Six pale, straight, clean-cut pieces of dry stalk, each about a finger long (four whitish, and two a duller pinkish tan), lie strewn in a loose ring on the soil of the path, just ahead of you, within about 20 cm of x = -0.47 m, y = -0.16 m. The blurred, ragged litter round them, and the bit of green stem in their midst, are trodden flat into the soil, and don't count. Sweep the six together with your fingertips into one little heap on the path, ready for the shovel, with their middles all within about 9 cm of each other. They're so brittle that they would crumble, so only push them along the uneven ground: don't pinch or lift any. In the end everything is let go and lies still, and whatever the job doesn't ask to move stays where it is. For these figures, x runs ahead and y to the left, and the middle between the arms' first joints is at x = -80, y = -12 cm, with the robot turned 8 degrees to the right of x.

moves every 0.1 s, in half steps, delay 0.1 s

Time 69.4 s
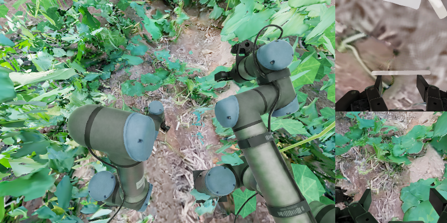C561 R567646371496588547600501505088 L493759363505600507420500559057

L492500488504498501500
L489500483
L489500483
L489500483
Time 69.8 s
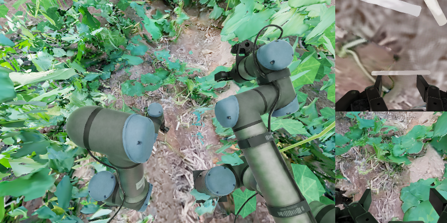C561 R567646371496588547600501505088 L491759361504599509419498559057

L487500482502500501500
L487500482
L487500482504500501500
L489500483
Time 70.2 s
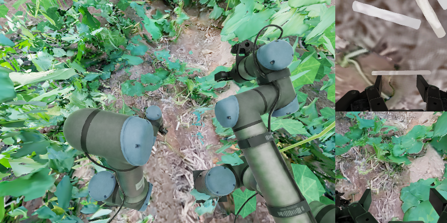C561 R567646371496588547600501505088 L489759358504599510419497559057

L487500482
L487502482502500501500
L487502482
L489500483504500501500
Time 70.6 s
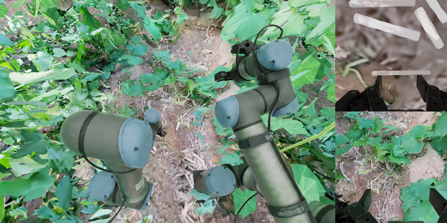C561 R567646371496588547600501505088 L487759355503599511419496559057

L489500483
L487500482
L488502481502498501500
L489500483
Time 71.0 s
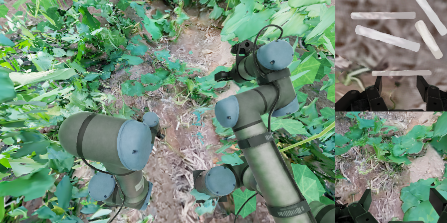C561 R567646371496588547600501505088 L485759351503599513419495558057

L490500481504500501500
L492500482504514501500
L491502479503526503500
L492502482502534505500
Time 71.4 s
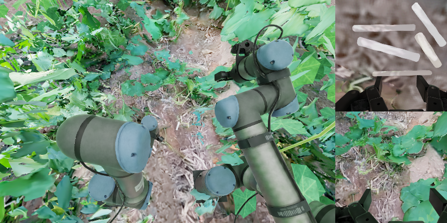C561 R567646371496588547600501505088 L483759348502599515422493562057

L492502482502534505500
L492500486503528503500
L493500489501522503500
L500494496500510500500
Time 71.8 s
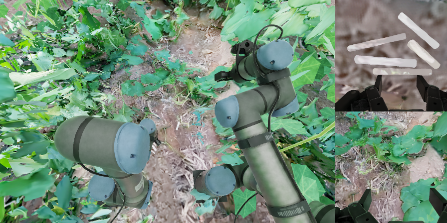C561 R567646371496588547600501505088 L481760345503599516435490576057

L504490501
L511474506
L513462511
L535444520500514504480
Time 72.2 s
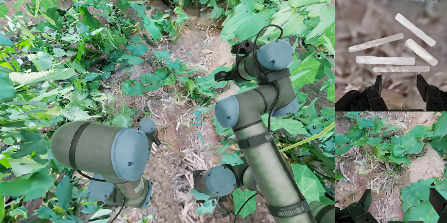C561 R567646371496588547600501505088 L482757345503599515438490578057

L556436527498528510480
L573430532498538512481
L570432531496538511495
L568434530496538511500
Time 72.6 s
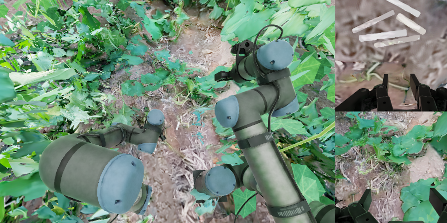C561 R567646371496588547600501505088 L492746350500599514452488587037

L568434530496538511500
L565436527496538511500
L563440526494538511500
L557444524494538511500
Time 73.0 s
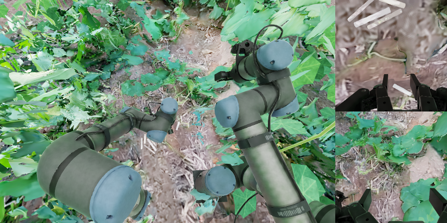C561 R567646371496588547600501505088 L504734355496599511475488596037

L557448524492538510500
L552452522492538510500
L548456520492538510500
L540462517492538510500
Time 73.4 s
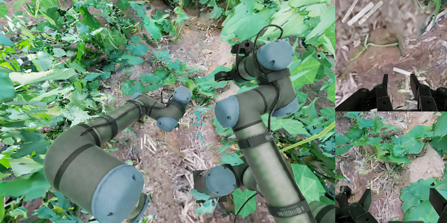C561 R567646371496588547600501505088 L513724359492599508499492600037

L537466514492538510500
L532472512490538509500
L528476511490538509500
L517488506494524504500
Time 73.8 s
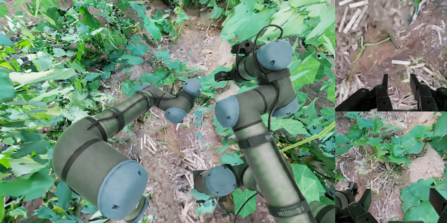C561 R567646371496588547600501505088 L520718362488599505523498597037

L507496503499510502500
hold
hold
hold
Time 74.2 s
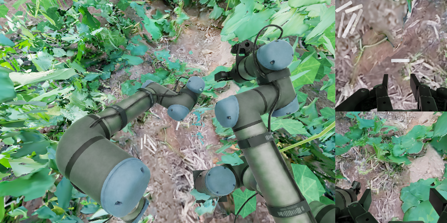C561 R567646371496588547600501505088 L521717363486599505531500595037

hold
L506510500
L512522502499500497500
L515530501
L515532501497500497500
L514532503
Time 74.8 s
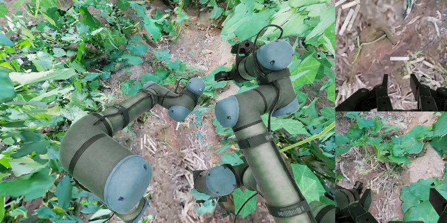C561 R567646371496588547600501505088 L523720363488599504531500595037

L512524502
L510524502499500497500
L508526501
L510534502500500496500
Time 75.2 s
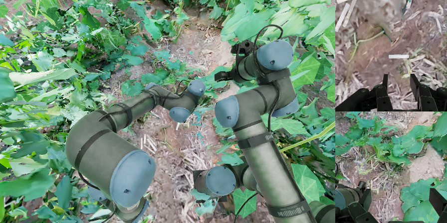C561 R567646371496588547600501505088 L525724364489599504531500595037

L509534504
L510534502500500496500
L506526500
L506526500
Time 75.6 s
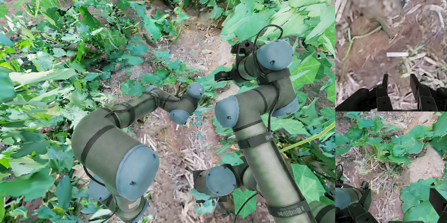C561 R567646371496588547600501505088 L527730364491600504531499595037

L506528502
L508534501499500497500
L506534500
L506536500500500496500
